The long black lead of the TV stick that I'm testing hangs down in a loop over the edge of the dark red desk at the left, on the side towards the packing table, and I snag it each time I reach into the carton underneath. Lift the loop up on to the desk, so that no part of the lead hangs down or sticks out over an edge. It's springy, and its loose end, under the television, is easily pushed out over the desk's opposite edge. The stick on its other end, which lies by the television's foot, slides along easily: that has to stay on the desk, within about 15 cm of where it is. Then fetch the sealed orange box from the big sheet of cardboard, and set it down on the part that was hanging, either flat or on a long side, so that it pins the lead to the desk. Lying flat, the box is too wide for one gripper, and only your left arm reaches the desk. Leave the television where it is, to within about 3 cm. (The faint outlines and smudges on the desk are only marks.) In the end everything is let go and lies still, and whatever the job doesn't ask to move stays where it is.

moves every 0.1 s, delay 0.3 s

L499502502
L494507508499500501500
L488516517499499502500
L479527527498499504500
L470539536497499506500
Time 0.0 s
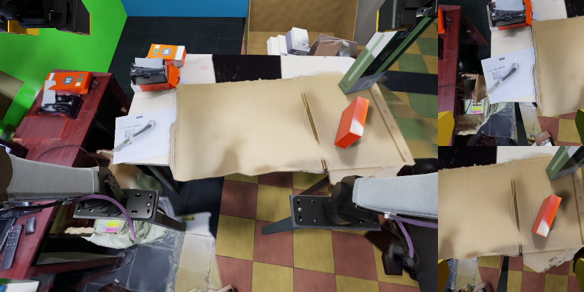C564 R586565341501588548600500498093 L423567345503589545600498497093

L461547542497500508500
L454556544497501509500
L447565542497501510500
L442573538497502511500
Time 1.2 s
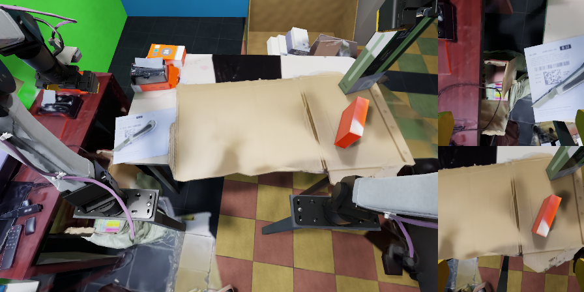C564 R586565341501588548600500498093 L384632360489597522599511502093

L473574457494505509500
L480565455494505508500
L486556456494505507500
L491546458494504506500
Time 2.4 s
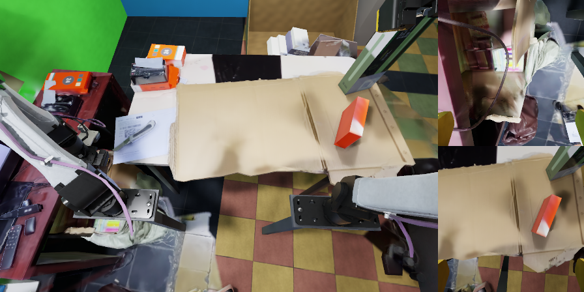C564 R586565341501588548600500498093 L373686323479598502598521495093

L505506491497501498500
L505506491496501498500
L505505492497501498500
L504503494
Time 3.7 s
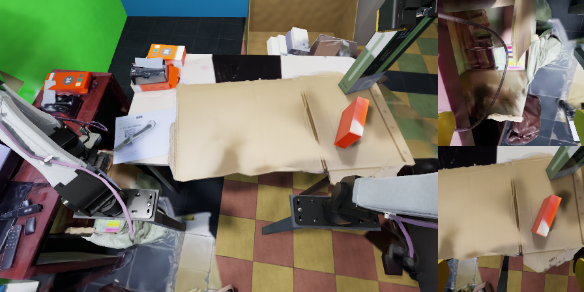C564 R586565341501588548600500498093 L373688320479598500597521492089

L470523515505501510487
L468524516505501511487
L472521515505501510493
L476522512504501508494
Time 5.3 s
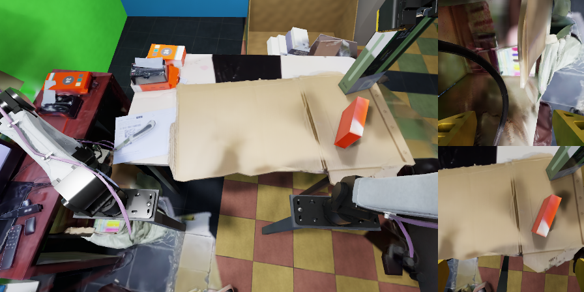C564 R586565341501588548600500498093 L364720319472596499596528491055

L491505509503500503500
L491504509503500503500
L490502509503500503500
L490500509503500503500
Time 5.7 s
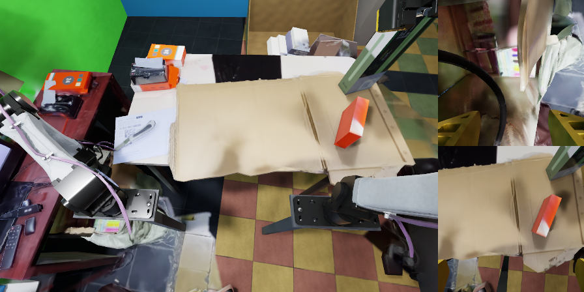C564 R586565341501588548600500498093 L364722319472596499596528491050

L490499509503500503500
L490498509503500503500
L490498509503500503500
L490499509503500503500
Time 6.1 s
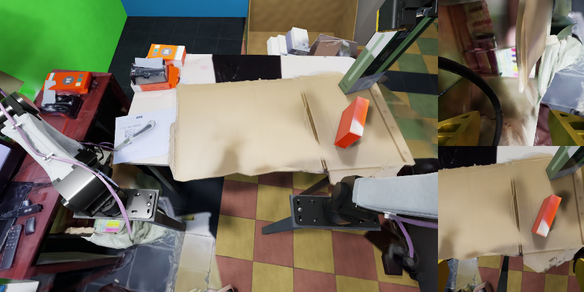C564 R586565341501588548600500498093 L364723319472596499596528491050

L491499508503500503500
L495499505
L499500502
hold
hold
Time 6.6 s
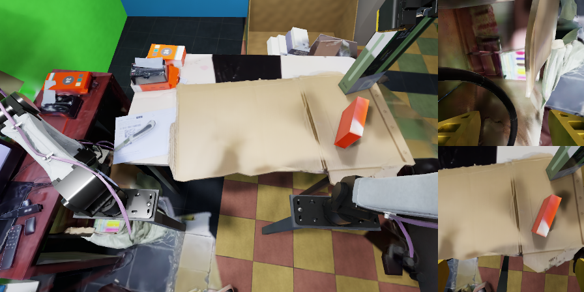C564 R586565341501588548600500498093 L361723321469595501595531492050

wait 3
L501500500500500500495
L500500500500500500495
L501500500500500500491
L501500500500500499493
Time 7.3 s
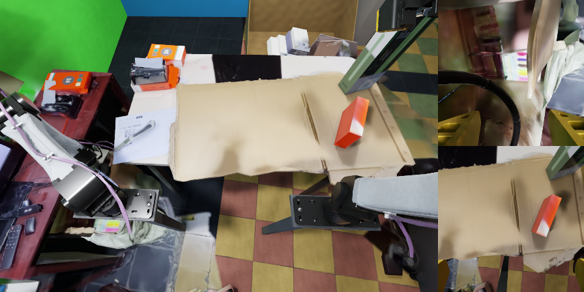C564 R586565341501588548600500498093 L361723321469595501595531492049

hold
hold
hold
hold
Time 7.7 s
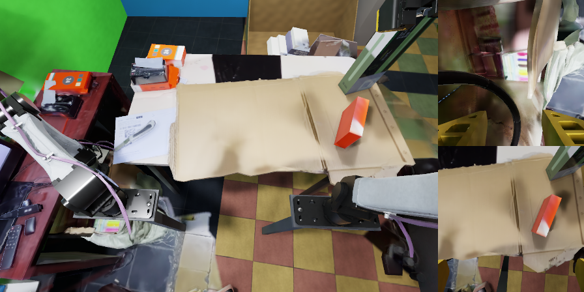C564 R586565341501588548600500498093 L361723321468595501595532492039

L500500499499500500495
L500500499499500500495
L500499500499500500490
L501499500500500500490
L500499500500500500490
L500499500500500500490
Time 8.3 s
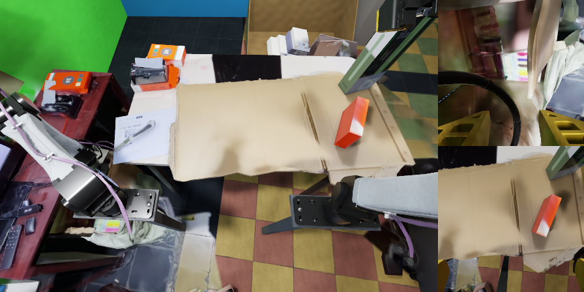C564 R586565341501588548600500498093 L361723321468595501595532492033

L503495501500499498490
L505490502500498497491
L511477504501494495493
L515463507502490492494
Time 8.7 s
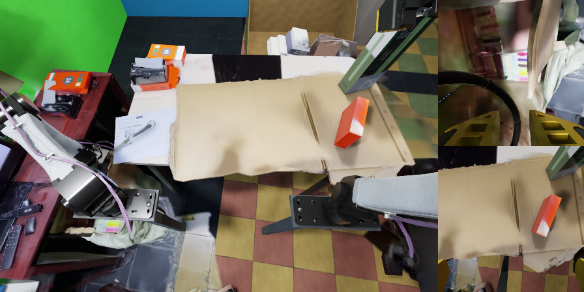C564 R586565341501588548600500498093 L361723321468595501595532492017

L510464509503491494495
L510461516504489493500
L515461516505488491500
L521462512504487489500
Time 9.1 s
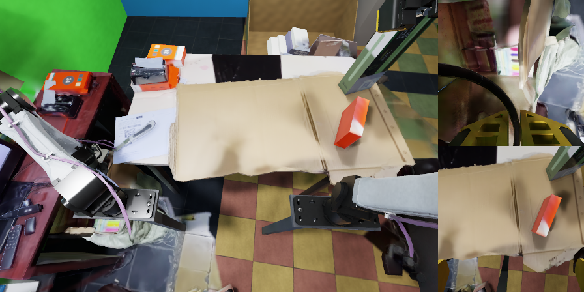C564 R586565341501588548600500498093 L364716320474596498596526497004

R501501500 L520459517504486488500
R501503500 L519459521504484487505
R501504501 L518462521504484488500
R503506501500501500500 L515461526504483488500
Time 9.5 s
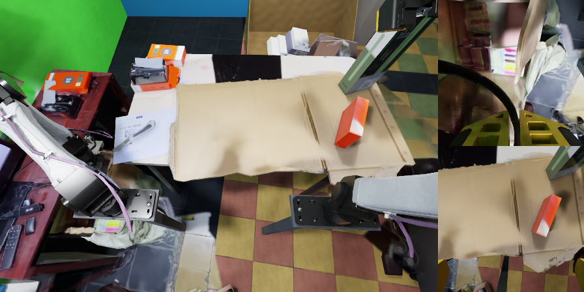C564 R586565341501588548600500498093 L367706324480598499598520508003

R504506503 L512461530504482488500
R505506503501502500500 L509460533504482488500
R508508504501503500500 L505459537506481487500
R511511505501503500500 L503459538507479486500
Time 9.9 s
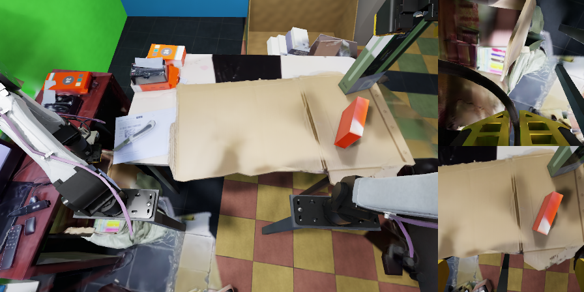C564 R586568341500589546600501498093 L370697330489599499597511522003

R510510505501503500500 L504466530506482487500
R512513505501503500500 L498472530508481487500
R513516507501504500500 L493476533510480486500
R515522507500504500500 L482479538513478485500
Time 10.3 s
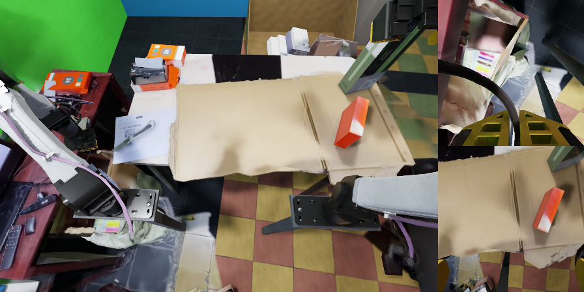C564 R588573341501590543600501496093 L367688341497600504592501538003

R515523508501504500500 L477485540515477485500
R512514508502503499500 L488496522510483486500
R512514509502503499495 L494503517508483483500
R514516510502503499495 L494504520509483482500
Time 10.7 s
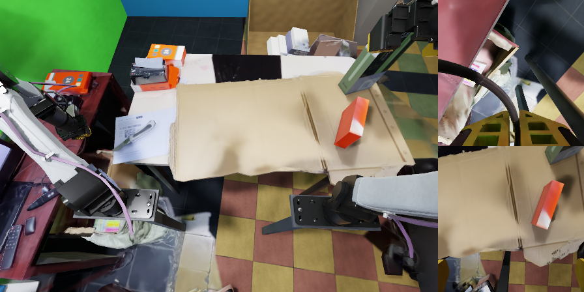C564 R590579341502591540600502492093 L361682351502599515586490551003

R512514507501503499500 L494501521509486486500
R514518507500504499500 L485498521511484487500
R515520509500504499500 L481498521512482487500
R517526508498505500500 L471501522514478487500
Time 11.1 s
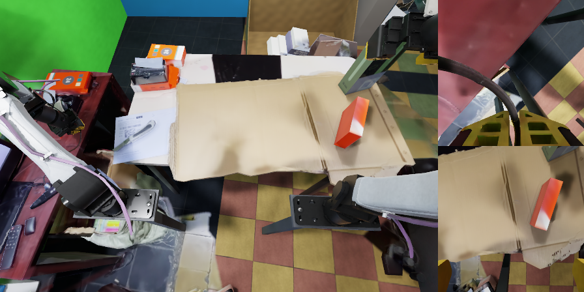C564 R593586342503592539599502488089 L353683359509596527573475563003

R518529509498505500500 L467503518515476488500
R518528509498505500500 L464504514515475489500
R519528509499505500500 L460505514516474491500
R519527509499506500495 L459506515516475493500
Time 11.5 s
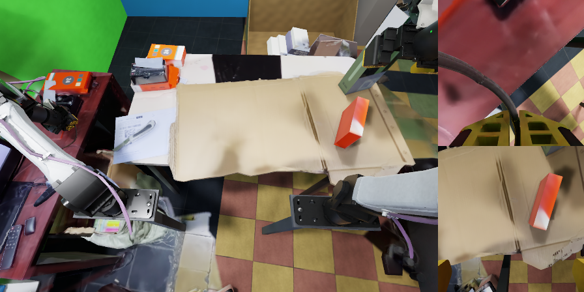C564 R596593344503593537599503485089 L345683363511591539559463572003

R519528509498506499495 L459506515517477495500
R519528509498506499500 L467510513515482497500
R519528508498506499500 L474513511514486499500
R520529507498507500500 L484513509511491500500
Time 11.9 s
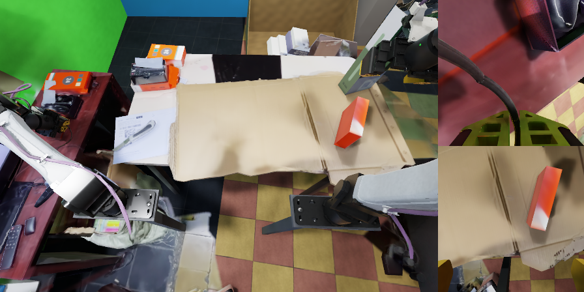C564 R600601345503594534598503482086 L335687364507587549539453579003

R519529507498507500500 L489510509509495501500
R519529507498507500500 L491503509508497502514
R519530506498507500500 L491498509507499502506
R519530506498507499495 L491495508507499502512
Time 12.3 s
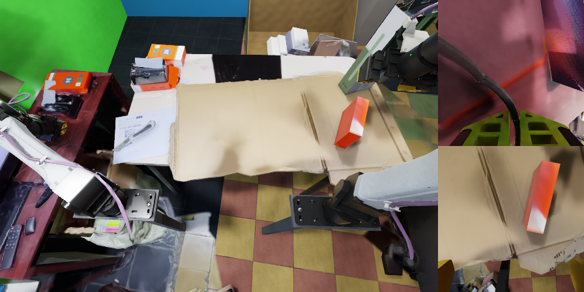C564 R604609347504595531597503478085 L329693363501583555528447580003

R519530506498507499495 L493496507506499501508
R519530506497507500495 L494491506506500501514
R520530505497507500500 L495487505506500500507
R519530504497507500500 L496473501504500501500
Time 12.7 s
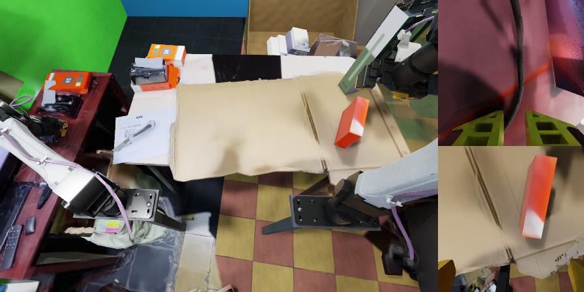C564 R608618348504596528596503473082 L328693364499582557527446579016

R518528504497507499500 L497459498503499502500
R514522502498506499500 L497456498503499502500
R513520501498506500500 L490441503503499506500
R513520501498506500500 L486433506502498509500
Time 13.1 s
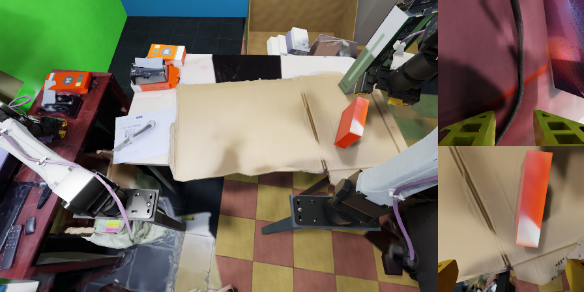C564 R612627350505597524595503469079 L329693363500582557526444579026

R513522501497506500500 L491431503499497510500
R511518500497505500500 L493446501498496508500
R511516500498504500500 L494449501495495509495
R512514501498504500500 L497451502493494510495
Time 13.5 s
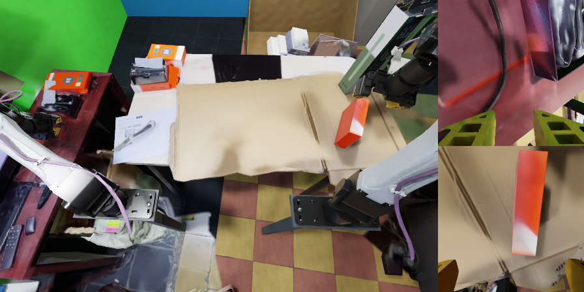C564 R615634351506597522594502465079 L328679362496581558527445579026

R512516501498505500500 L501447502491493512491
R510514501498504500500 L500452504493494511494
R510510502499504499500 L497447504493493512491
R511508502499504499500 L496447501492492512494
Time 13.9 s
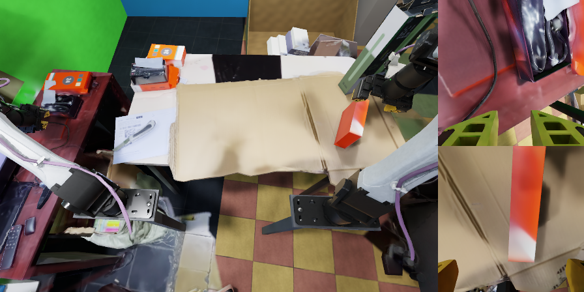C564 R616637351505598520593502464079 L327670361489583554527450582020

R511510502499504499500 L498446497490491513500
R511509501499504499500 L499452498492493511500
R510506502499504499500 L499454499492493511500
R509504502499503499500 L500460497493493509500
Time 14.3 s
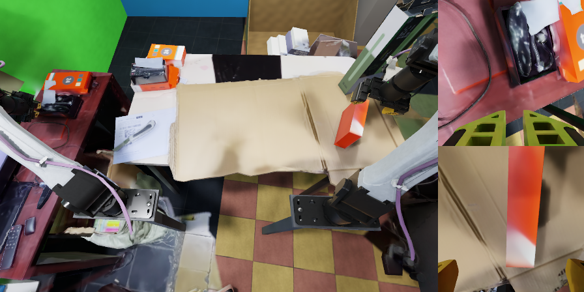C564 R617640352505598519593502462079 L326657363478585548528459587009

R509504502499503499500 L500463496493493509500
R509503502499503499500 L499461497494494509500
R509502502500503499500 L497461498496494509500
R509501503500503499500 L497463499497495508500
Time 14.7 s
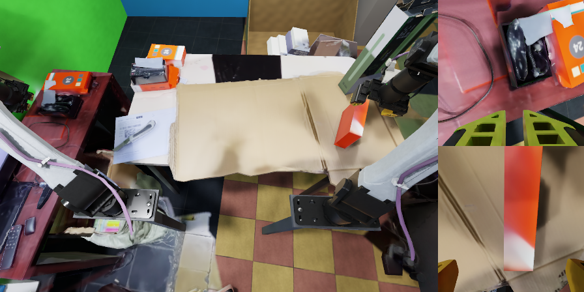C564 R618642351505598518592502462079 L327648364469586541527467590009

R509501503500503499500 L496464500498496508495
R508501502500503499500 L496465501499496508495
R508501502500503499500 L496463503499496508500
R507500502 L495461504500497508500
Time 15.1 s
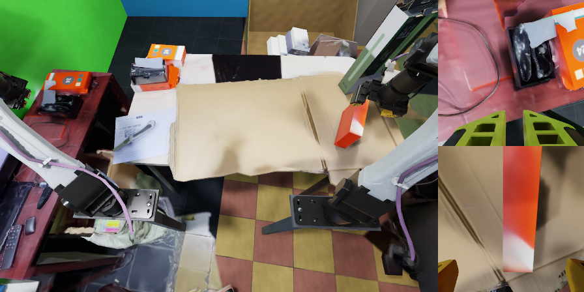C564 R618643351506598518592502461079 L327644363465587534525474593004

R505499502 L495460505500497508500
R502499502 L494462505501497508500
L493463505502497508500
L494466505502498507500
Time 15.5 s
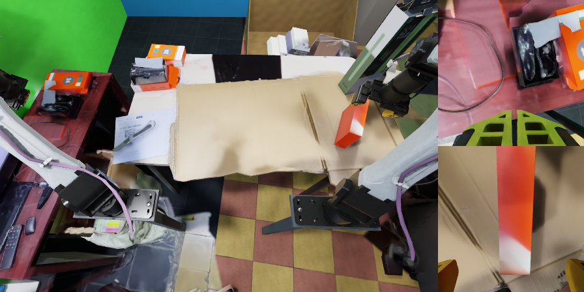C564 R620643352507598518591501459079 L328643362463588531524477594000

L494467505503498507500
L494467506503498507500
L494467506503498507500
L495470506503499506500
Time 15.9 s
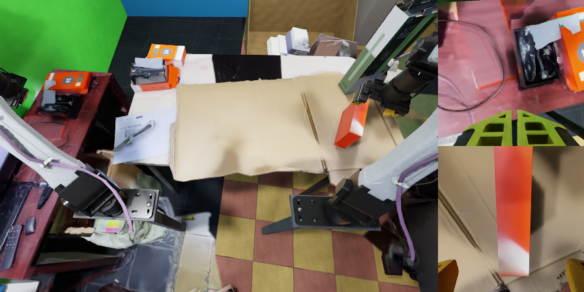C564 R620643352507598518591501459079 L328642362462588530524478595000

L496479504502499504500
L497492501
L500504498
L502508498
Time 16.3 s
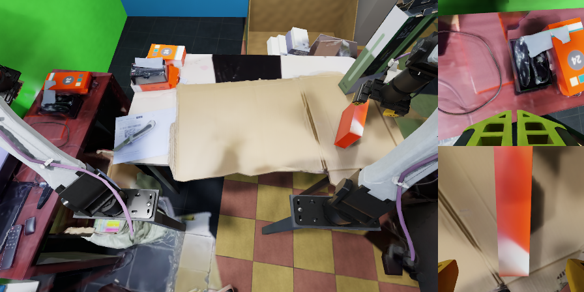C564 R620643352507598518591501459079 L326634364457585532524477594000

L501507499
L501507499
L501506499
L501506500
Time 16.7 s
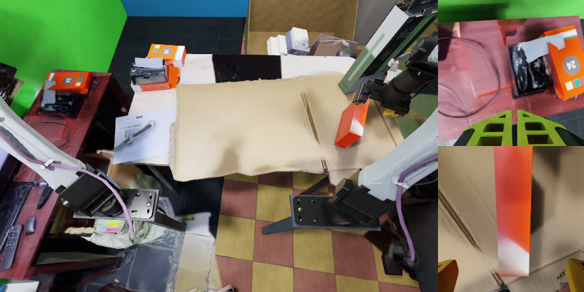C564 R620643352507598518591501459079 L326632364456584532524477594000

L501506500
L501506500
L501506500
L501506500
R501509501 L505505502499502500500
R502517503 L508505504498503500500
R504530505500500500495 L517504509497505501500
R506538507500500500495 L525504513496508502500
R505532507 L524504510496507502500
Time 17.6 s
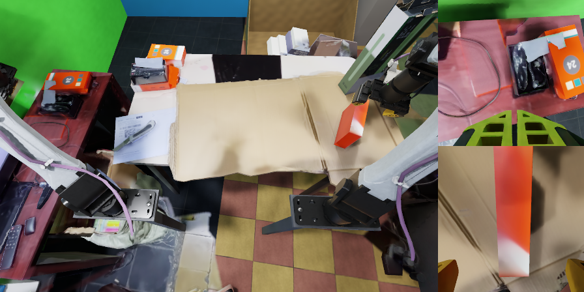C564 R620644352507598518591501459079 L326632364456584532524477594000

R505530507 L529502511495509503500
R506526508503500498500 L531495513495510506500
R506521507503500498500 L526491512496509506500
R504522506502500499495 L529485515497511507500
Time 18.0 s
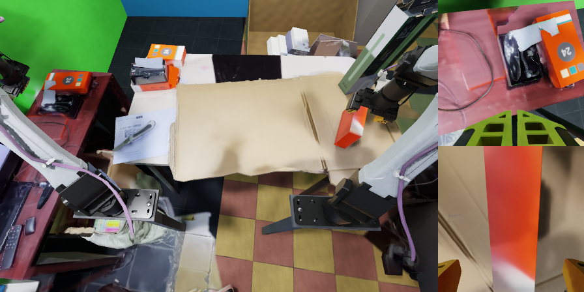C564 R621655353505599515591501459074 L333635369459585532529479593000

R504522506502500499494 L528480518497512509500
R503518505 L523480513498510508500
R503513504 L527481515497511508500
R503506505 L530483514496511508500
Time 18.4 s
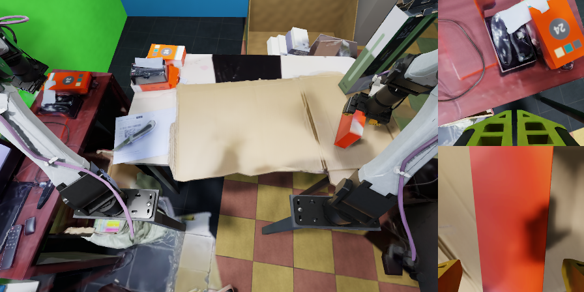C564 R622663355506599516591501459071 L343637374461587530538485591000

R503503505 L525485510497509507500
R502503503501500499494 L529485511496511507500
R501502502501500500494 L532485511496511507500
R501501501501500500489 L526485507496510506500
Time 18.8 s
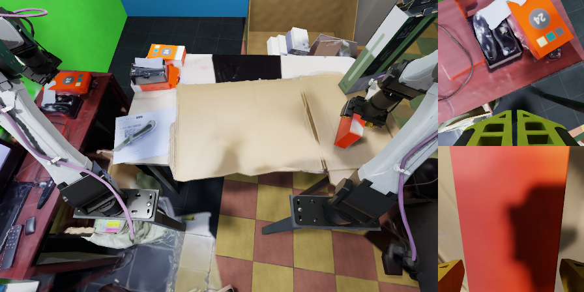C564 R623667356506598517591501459069 L354635382460586532550491586000

R501501501501500500488 L532486506497512505500
R501501501501500500488 L534487504497513505500
R500501500501500500488 L528487501497511504500
R500501500500500500488 L532487504499513504500
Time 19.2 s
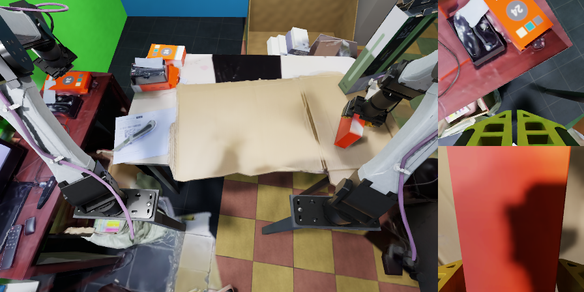C564 R623667356506598517591501459058 L363635387460585534558495581000

R499502499500500500488 L535487503500514504500
R499502498500500500488 L530487500500513503500
R499501498500500500488 L533485505502514503500
R499500498500500500488 L536484509503516503500
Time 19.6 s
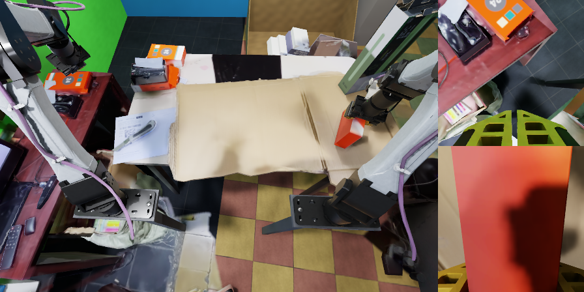C564 R623667357507598518591501459041 L374635389464586535568499574000

R499500498500500500494 L532485507504514502500
R499492498499500500488 L536486509504516501500
R499485498499500500494 L537486509505516501500
R499482498499500500494 L533486509505515501500
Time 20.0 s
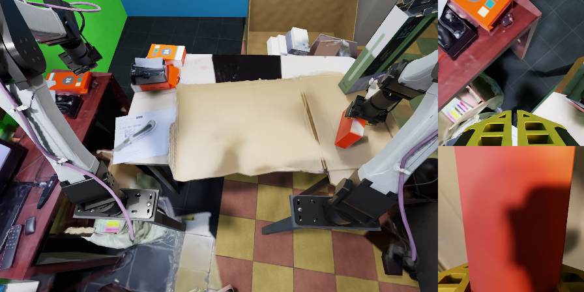C564 R623667357507598518591501459038 L384635391467587537575501566000

R497472498500500500494 L531485509505514500500
R497465499500500500504 L525485508505512500500
R496460499 L521485507505511500500
R497459501 L519486505505510500500
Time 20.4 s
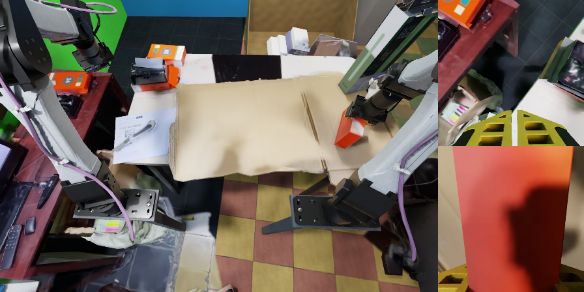C564 R623667357507598518591501459037 L395635393471587541584502555000

R498462503 L516486505505508500500
R498466504 L513487504505507500500
R497468504 L510486504505506500500
R498467505 L509486504505506499500
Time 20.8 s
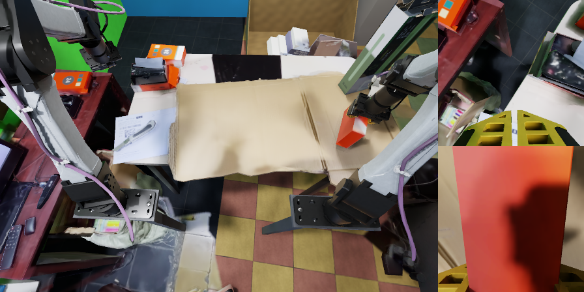C564 R622662355506598516591501459037 L400634394474587542587502549000

R498465506503501498500 L510486503505506499500
R498465507503500498500 L510486504505506499500
R498466508503500498500 L510486504505506500500
R498470507503500498500 L509486503505506500500
